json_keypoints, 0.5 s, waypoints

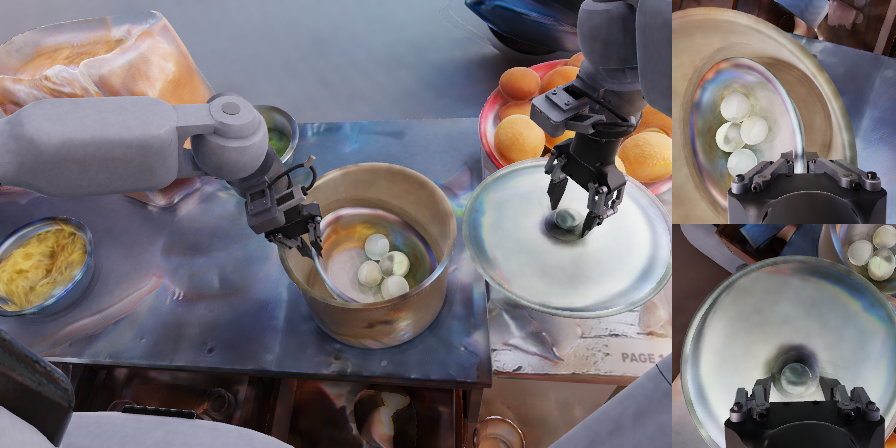R 479 -375 236, -2 3 -100, 82 57 0, 55. L 485 -2 128, 7 -18 -98, -30 93 -19, 11. Camera 1 -205 856, 59 19 -78, 12 -98 -15
{"right": {"points": [481.7, -378.3, 356.2, 448.3, -396.4, 236.4, 509.9, -353.2, 236.3]}, "left": {"points": [476.8, 19.8, 245.9, 479.9, 12.9, 125.1, 489.5, -16.5, 131.2]}}

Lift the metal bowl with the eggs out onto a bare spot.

{"right": {"points": [481.5, -378.5, 355.7, 464.8, -384.5, 235.8, 492.9, -364.9, 235.8]}, "left": {"points": [461.1, 56.9, 266.1, 476.2, 9.8, 156.3, 481.7, -6.8, 165.9]}}
